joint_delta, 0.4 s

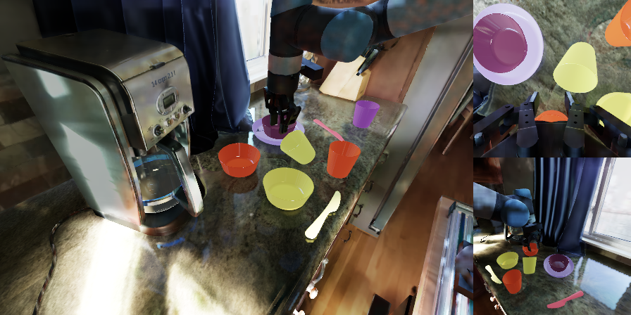R joints -190 -82 107 -119 -96 103, 544 19 122, 6 -11 -99, -92 38 -9, 39. Camera 251 516 429, 54 -59 -60, -74 -67 -1

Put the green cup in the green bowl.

R525499484557441610546
